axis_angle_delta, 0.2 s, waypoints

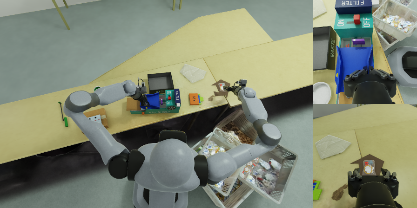R 713 -506 90, 69 6 -72, 8 -100 0, 73. L 486 134 103, 5 -41 -91, -99 -10 0, 5. Camera -95 41 1249, 46 3 -89, 6 -100 0

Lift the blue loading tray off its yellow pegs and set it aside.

right position: 0.0 0.2 0.1; rotation: 0.25 0.02 0.97 0.2; gripper: 7.4
left position: 0.0 0.0 0.0; rotation: -0.87 -0.29 -0.40 0.1; gripper: 0.0
